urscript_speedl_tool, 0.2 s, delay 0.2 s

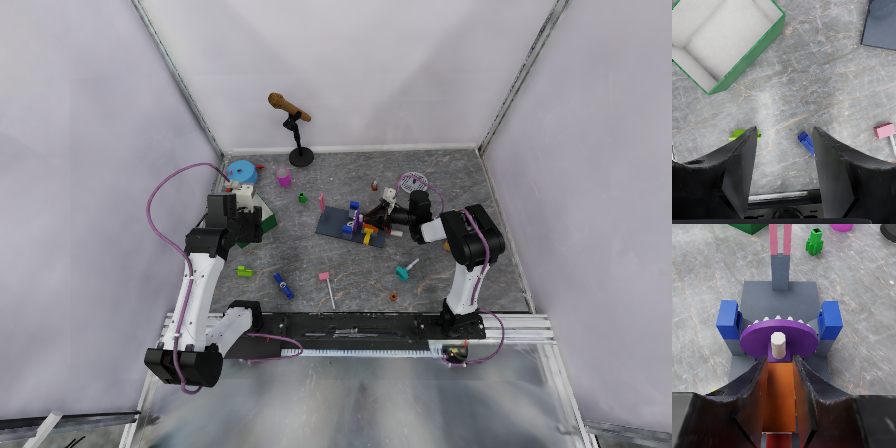R 68 881 528, -95 16 27, 27 -1 96, 23. L -282 747 413, 6 74 67, 99 1 -11, 46. Camera 971, -4 87 50, 100 5 0

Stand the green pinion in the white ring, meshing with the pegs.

speedl(in_tool([0.023, 0.007, -0.079, -0.24, -0.11, 0.17]), a=5) # right
rq_move(186) # right
speedl(in_tool([0.082, 0.043, 0.125, 0.05, 0.00, -0.07]), a=5) # left
rq_move(115) # left
